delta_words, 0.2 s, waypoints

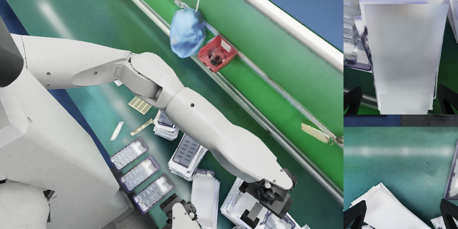R 27 850 13, 0 100 0, -62 0 79, 89. L 286 749 67, 17 98 -6, -75 17 64, 89. Camera 940, 0 90 43, 100 0 0

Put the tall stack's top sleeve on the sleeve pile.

R right 0 tipaway 0 open 1 L down 5 away 2 tipaway 0 open 1
